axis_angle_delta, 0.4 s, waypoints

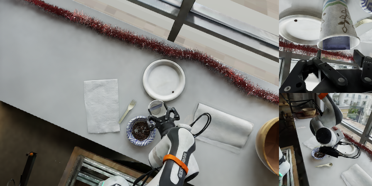R 467 -29 133, 56 52 -64, -68 73 0, 74. Camera 424 49 1065, 8 2 -100, 37 -93 1

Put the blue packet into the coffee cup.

position: -1.8 -1.8 9.0; rotation: -0.51 0.86 0.06 0.8; gripper: 7.4
